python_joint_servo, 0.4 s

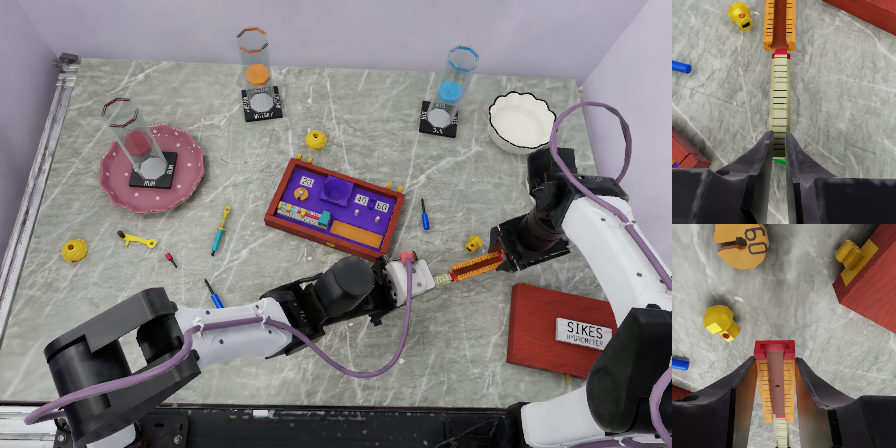R joints -2 96 68 -58 8 68, 297 -309 73, 7 -13 -99, -95 -32 -2, 27. L joints -60 109 53 33 8 5, 234 -143 76, 33 -87 -37, -94 -35 -3, 10. Camera 11 12 851, 40 -4 -92, 1 -100 5
right.servo_j([-0.042, 1.674, 1.184, -1.013, 0.140, 1.191])
right.gripper.move(0.027)
left.servo_j([-1.042, 1.898, 0.929, 0.580, 0.148, 0.093])
left.gripper.move(0.010)

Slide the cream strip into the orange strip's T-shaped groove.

right.servo_j([-0.042, 1.680, 1.191, -1.021, 0.131, 1.190])
right.gripper.move(0.013)
left.servo_j([-1.043, 1.901, 0.961, 0.566, 0.146, 0.091])
left.gripper.move(0.000)
